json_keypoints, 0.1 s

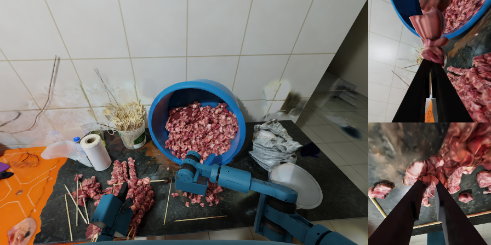R 440 -38 24, 1 0 -100, -24 -97 0, 16. L 393 227 199, 100 -8 0, -3 -33 -94, 2. Base. Camera 60 0 798, 77 -1 -63, 0 -100 1
{"right": {"points": [438.6, -38.4, 143.5, 444.1, -20.6, 23.6, 435.5, -55.8, 23.5]}, "left": {"points": [273.0, 236.5, 199.1, 392.3, 223.2, 188.1, 393.0, 230.6, 209.0]}, "base": [0.0, 0.0, 0.000]}

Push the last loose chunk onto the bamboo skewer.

{"right": {"points": [434.9, -39.4, 170.7, 438.6, -25.0, 51.1, 433.5, -46.1, 50.4]}, "left": {"points": [273.0, 236.5, 199.1, 392.4, 223.6, 189.1, 393.0, 230.3, 208.0]}, "base": [0.0, 0.0, 0.001]}
